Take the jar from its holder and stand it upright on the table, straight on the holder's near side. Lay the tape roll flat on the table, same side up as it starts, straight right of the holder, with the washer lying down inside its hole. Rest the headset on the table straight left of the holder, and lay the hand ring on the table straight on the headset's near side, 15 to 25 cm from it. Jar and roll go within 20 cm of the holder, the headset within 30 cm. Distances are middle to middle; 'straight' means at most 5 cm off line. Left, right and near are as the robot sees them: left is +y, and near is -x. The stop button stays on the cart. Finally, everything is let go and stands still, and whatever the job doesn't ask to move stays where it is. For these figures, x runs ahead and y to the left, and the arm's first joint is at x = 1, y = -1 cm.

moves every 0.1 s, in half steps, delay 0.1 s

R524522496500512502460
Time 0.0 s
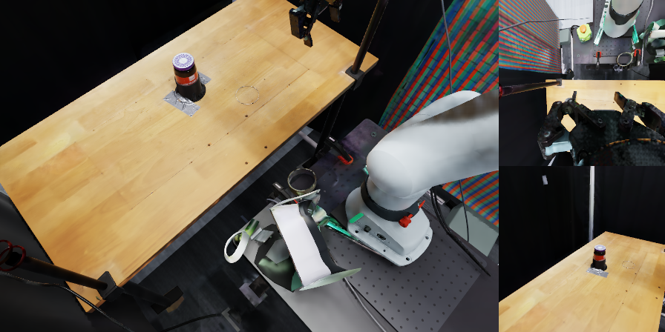C561 R542630410530595497429521433088e588539315

R548546495499524506460
R588582491499544510460
R616606489498560514460
R633622484499568518466
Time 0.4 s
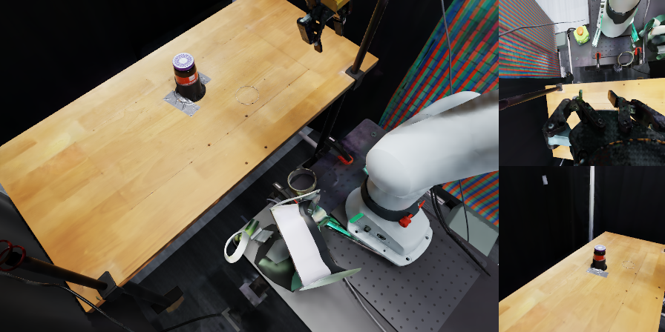C561 R549637409529595493421519442059e588539315

R637626480501572520476
R634626476501574520486
R630626475501574518500
R626626477501574518500
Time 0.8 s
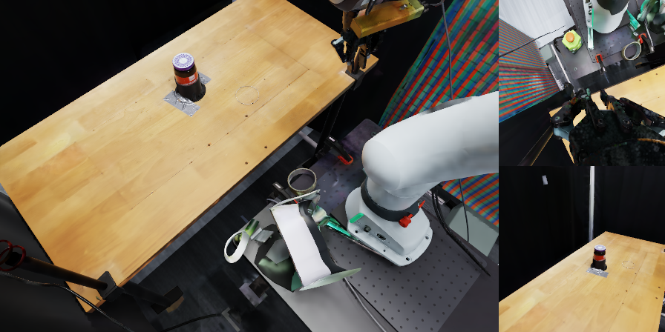C561 R571656407517597483405512472030e589539315

R625628482500574516500
R616640481500568514500
R608648478498562512500
R581648474497548508500
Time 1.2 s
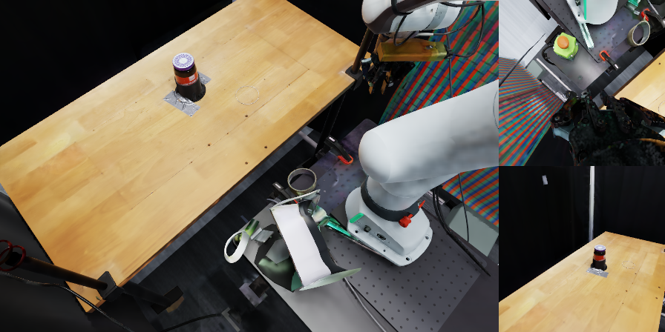C561 R589675404501598480400502507030e587538322

R560644471497532505500
R541618474496516501500
R527596478496506499500
R517560489
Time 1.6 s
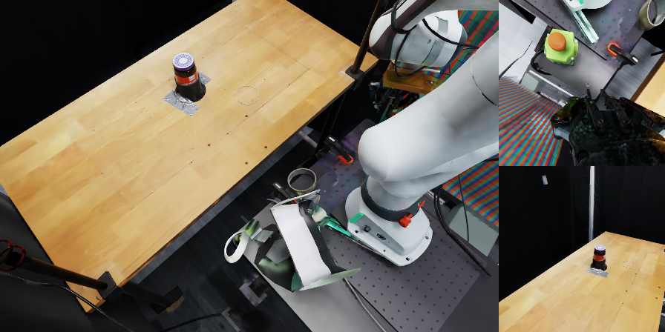C561 R598694399494598480403499525030e585538340

R510532499
R507512505
R503500510
R504496512
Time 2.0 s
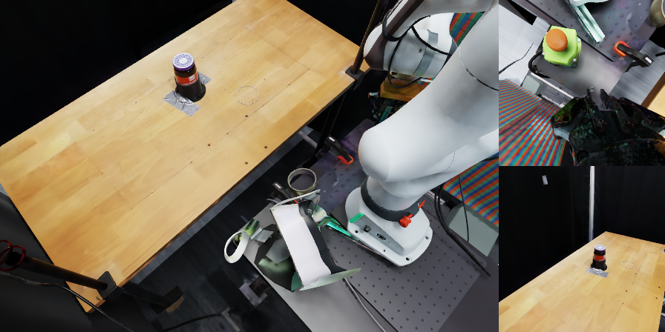C561 R599701397495597478403501526030e583540349

R504496512
R501496510
R501498506
hold
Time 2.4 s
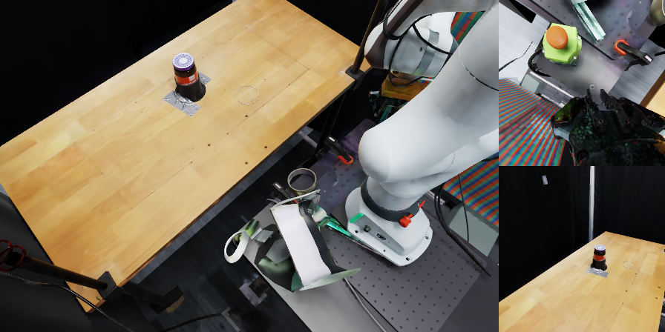C561 R599700398495598479403500525030e583540349

hold
hold
hold
R497522494508502499500
R495540491516502496500
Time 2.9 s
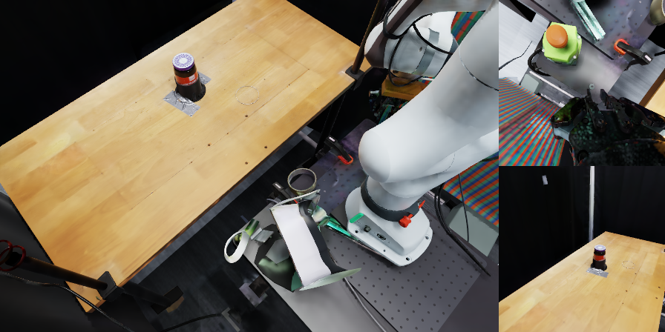C561 R599700399494598480403500525030e583540350

R495548482516500496500
R494552475509500495500
R496548476505498495500
R495542482503498495500
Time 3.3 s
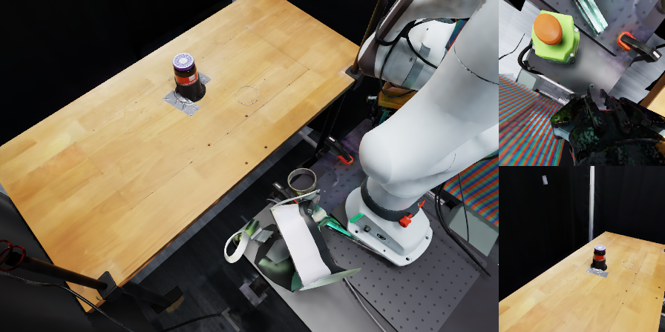C561 R599705398495599488404498527030e580541354

R498538486501498494500
R500530486
R504526487
R505524491
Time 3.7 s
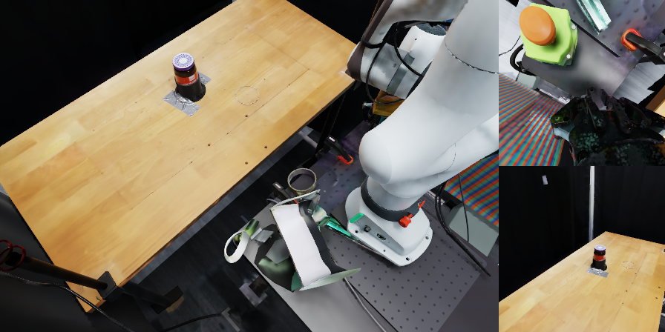C561 R597710397497599489404500526030e577543361

R505524493
R506520497
R506516497
R506514499
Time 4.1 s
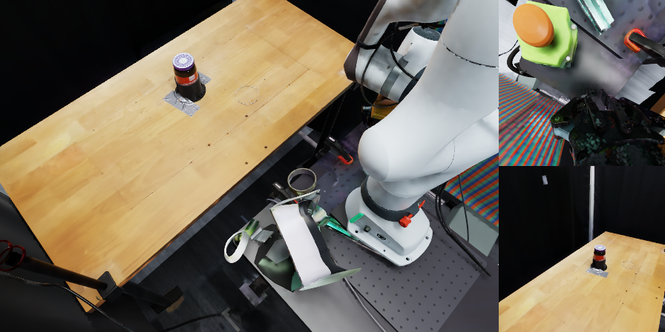C561 R597712396497599489403500526030e576545364

R504512499
R504510499
R504510499
R504508499
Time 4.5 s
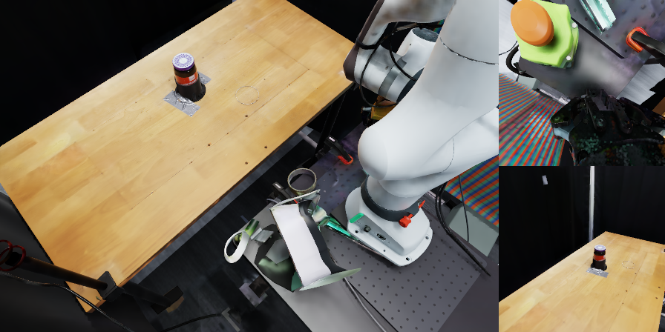C561 R598713396497599489403500526030e575546366

R502506500
R502506500
R502506500
R502504500
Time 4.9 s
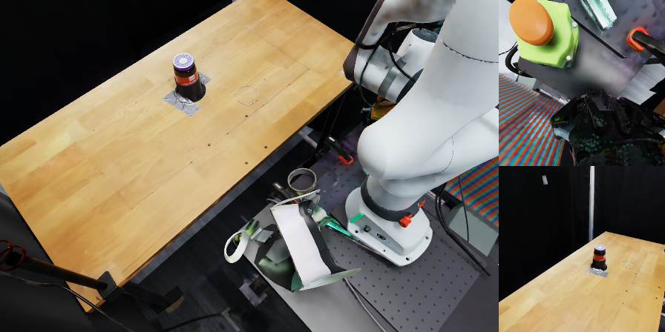C561 R598714396497599489403500526030e576546367

hold
hold
hold
hold
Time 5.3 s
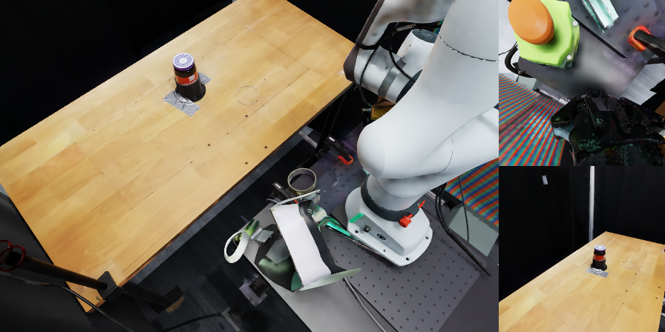C561 R598714396497599489403500526030e576546368

hold
R500498500502500502470
R500498500502500502470
R500498500500500500473
R502500498500500500482
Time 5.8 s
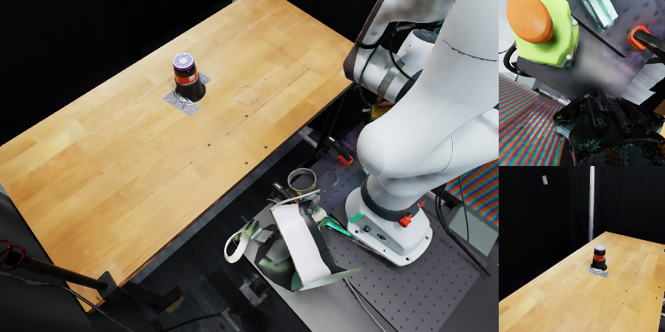C561 R598714396497599489403500526018e576546367

R500500498500500500482
R500500498500500500482
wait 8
R498466500
R494434503
R459398520500498500490
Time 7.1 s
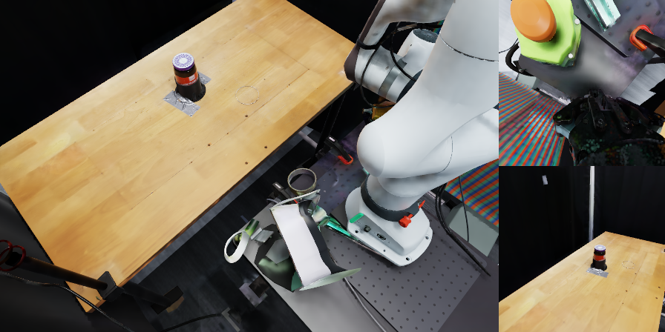C561 R600713396499599489403501524018e577545365

R412368533501498506490e566440290
R358384553501494508490e542454334
R328408568503490508490
R317444574503488506490
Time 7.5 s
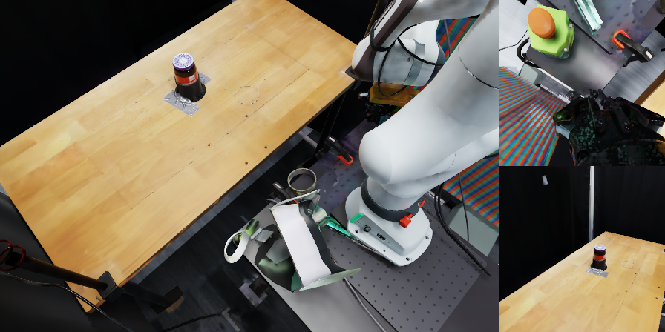C561 R591701403499599489402501519018e580540350

R319474575498484500490
R326492580493484497490
R331502586491484495490
R336506591491486495490
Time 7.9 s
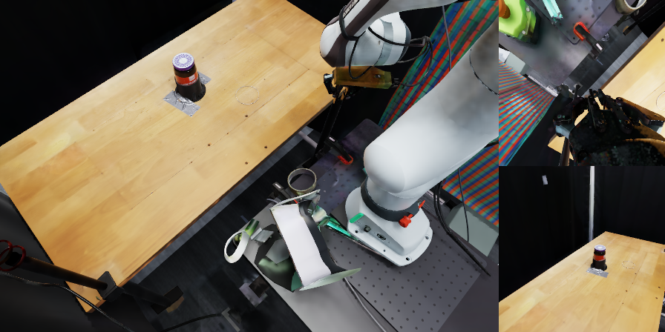C561 R564694414497600493400498508018e576539346

R336510593491486495490
R334512593491486495490
R332510594491486495490
R330510594493486495490
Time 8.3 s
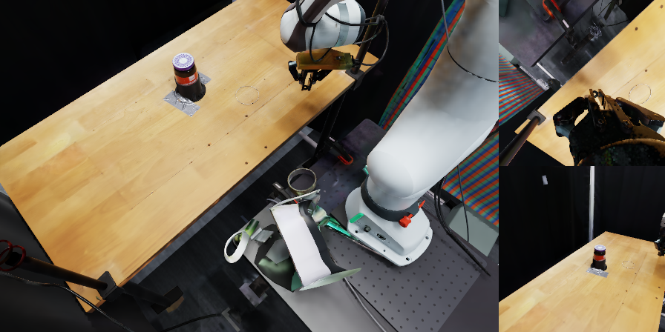C561 R540693427498600492400498498018e565543356

R330510594493486495490
R328510594493484495490
R328510594493484493490
R328510596493486493490
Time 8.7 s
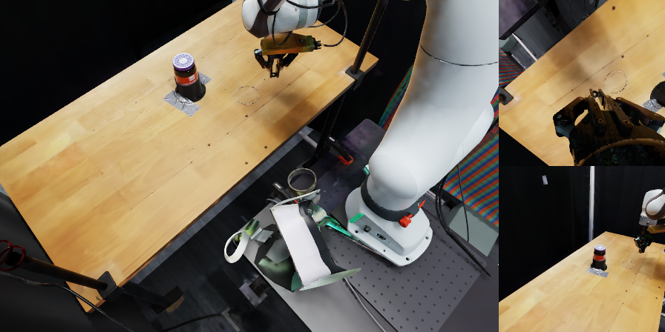C561 R516693441499600492401498487018e554550365

R328510596495486493490
R341516590495486493490
R353522584497488492490
R381544570497490490490
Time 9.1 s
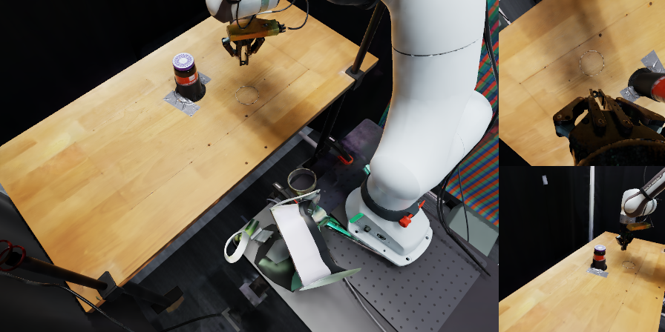C561 R492692453499600491403497477018e543560374

R404564559497494490490
R437572540499498490490
R461572526499500490490
R478560513499502490490
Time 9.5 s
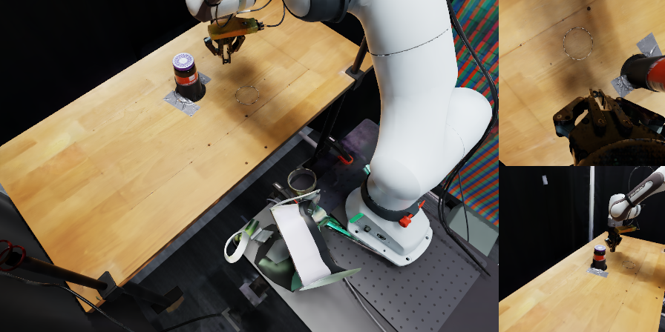C561 R479700461499599490404497473018e535573381

R483548507499502492490
R484530504501502494490
R484520504501502494490
R486514504501504496490
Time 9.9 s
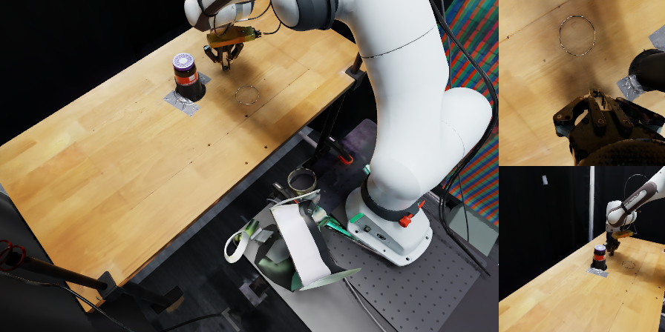C561 R479708462501599488404498472018e533579384

R486512504
R486508502
R486506502
R486502502
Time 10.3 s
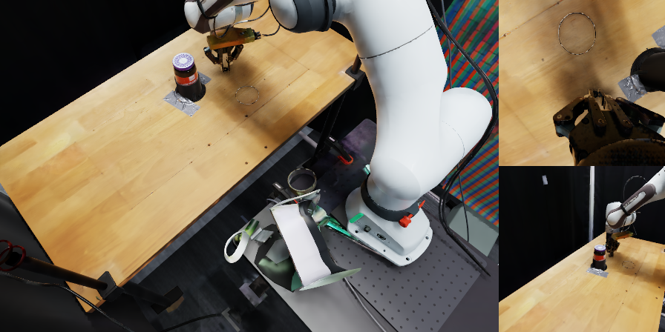C561 R478710462501599488404498472018e532580385

R486502502
R488502500
R494502499
hold
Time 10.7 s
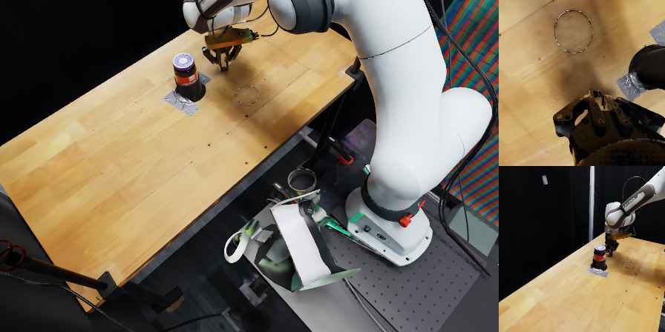C561 R477710462501599489403498474018e532581385

hold
R506500497499498496528
R508500499499498496528
R508500499500498498528
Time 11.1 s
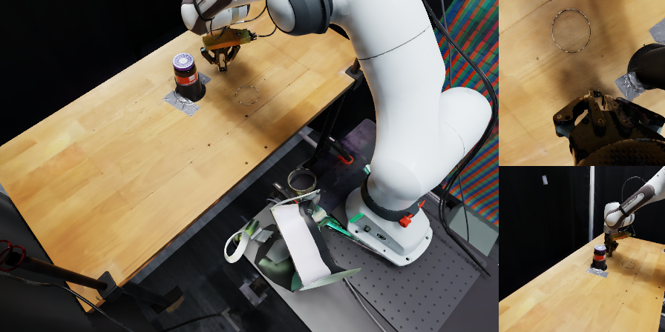C561 R476710462502599489403499474022e531581385

R506500499500500498519
R504498501500500498509
R502496500
R500496500
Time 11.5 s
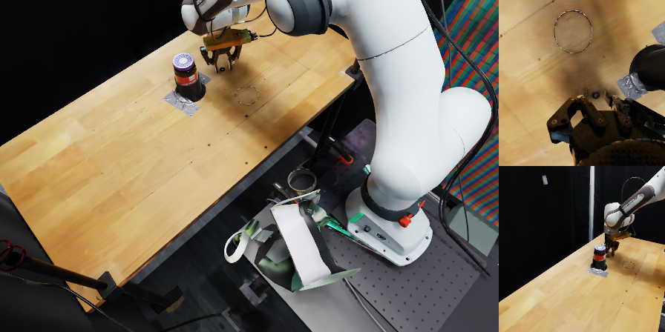C561 R477710462503599489404500474046e531581385

hold
hold
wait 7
R500464500
R500430502
